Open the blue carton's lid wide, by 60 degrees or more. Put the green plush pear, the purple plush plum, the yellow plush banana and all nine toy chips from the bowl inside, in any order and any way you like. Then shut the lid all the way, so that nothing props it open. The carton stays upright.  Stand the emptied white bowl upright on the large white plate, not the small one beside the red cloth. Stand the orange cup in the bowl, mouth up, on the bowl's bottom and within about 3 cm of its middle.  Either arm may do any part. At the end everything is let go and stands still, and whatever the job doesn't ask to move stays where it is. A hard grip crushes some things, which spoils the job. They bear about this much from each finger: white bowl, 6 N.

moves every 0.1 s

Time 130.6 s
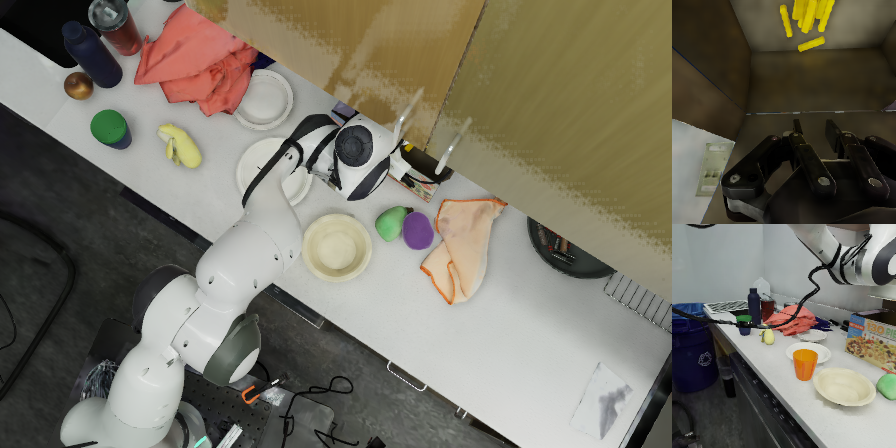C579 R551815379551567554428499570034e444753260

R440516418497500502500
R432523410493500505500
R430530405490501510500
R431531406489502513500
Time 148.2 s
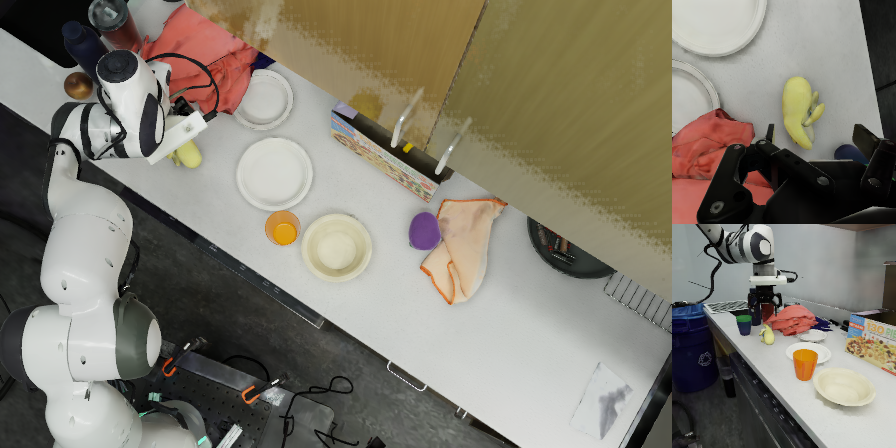C579 R409840368500600499418500443088e408736255

hold
R499509508
R498518515
R497530517
R497539516
R498543513
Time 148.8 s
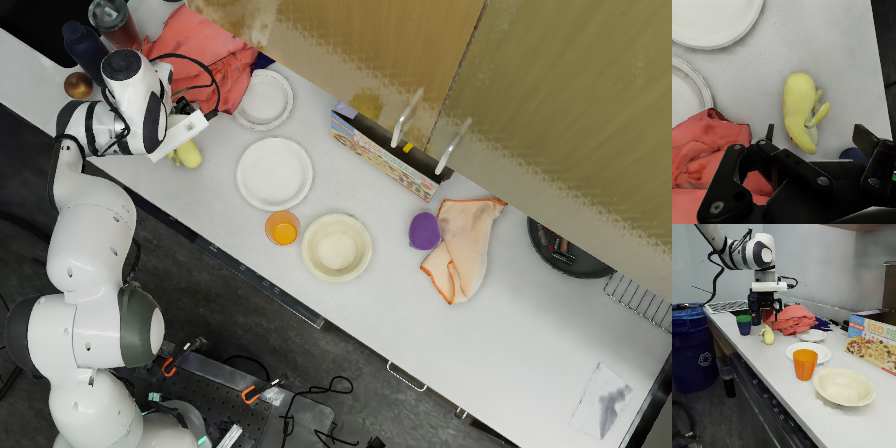C579 R408848370500600498418498442088e408740259

R500543510
R501539507
R501536504503501499500
R501527499503501499500
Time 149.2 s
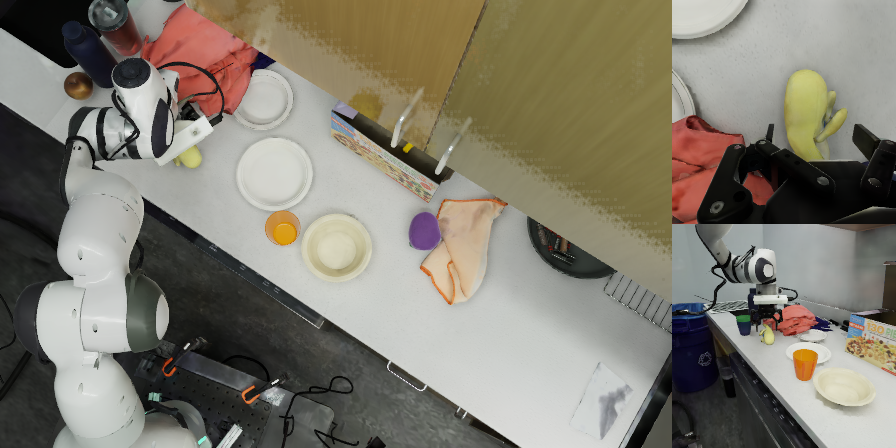C579 R408860372499600497418498442088e409744264

R501521494503501499500
R501511494503501499500
R501505495503501499500
R501501497503501499460
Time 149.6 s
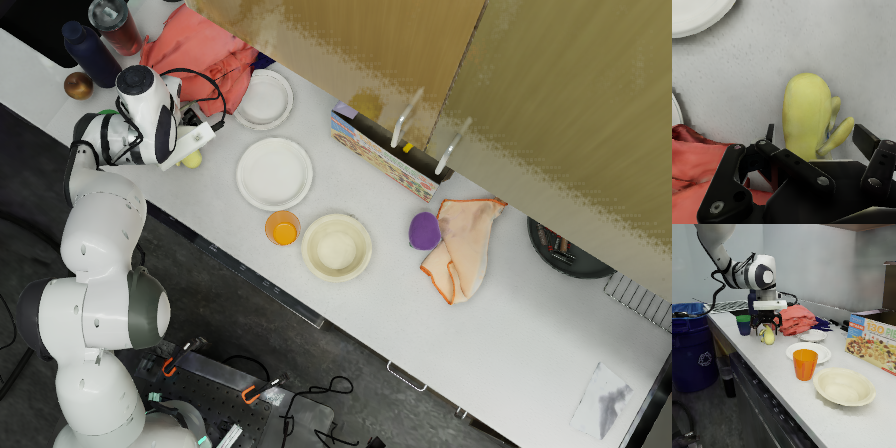C579 R408864371499600497418498442087e409745265

R501499498503501499460
R501499498503501499460
R501499497503501499460
R501499496502501499460
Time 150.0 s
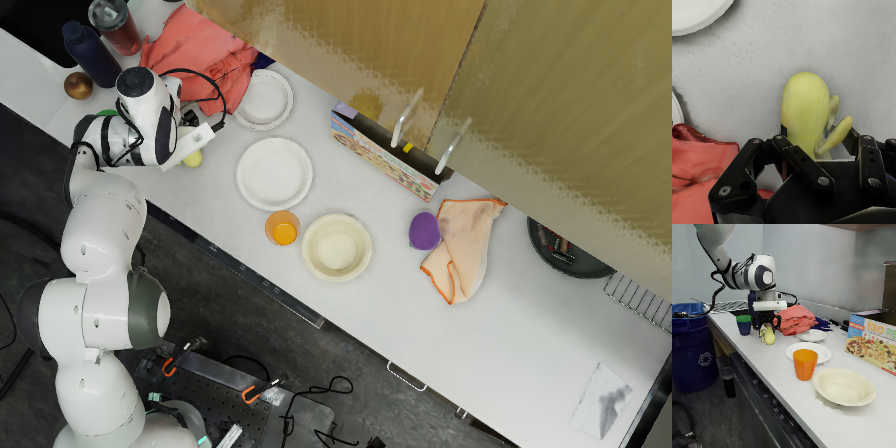C579 R408864371499600499418499443062e409745265

R502498495501501499460
R502498495500500499460
R502499497500500499460
R502499499500500499460
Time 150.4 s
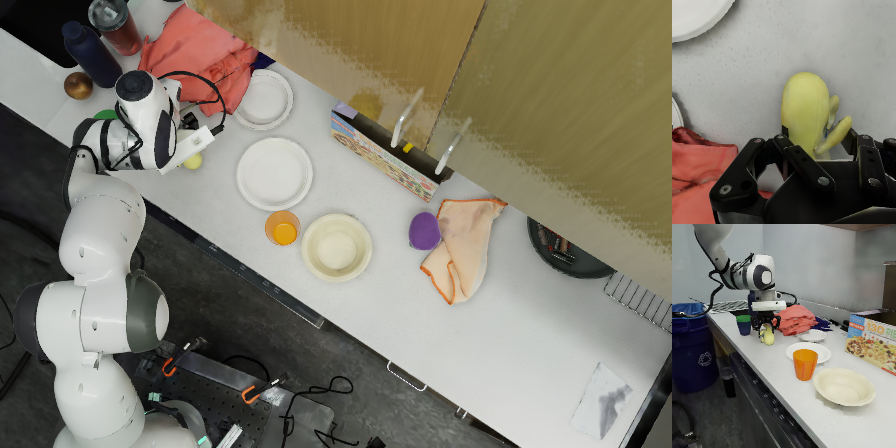C579 R408864370499600500418499443060e409744264

hold
hold
hold
hold
